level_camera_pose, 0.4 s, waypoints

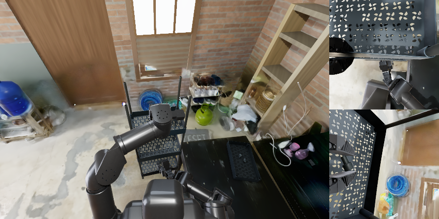R -8 1236 563, -37 51 77, 90 0 44, 32. L -13 742 500, -1 100 7, 20 7 -98, 4. Camera 1943, 2 73 69, 100 -2 0
R498809391463551577590500544032 L497685375499600507520507402004

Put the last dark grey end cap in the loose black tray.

R521789366458559569589513544000 L497685375499600507520507402000
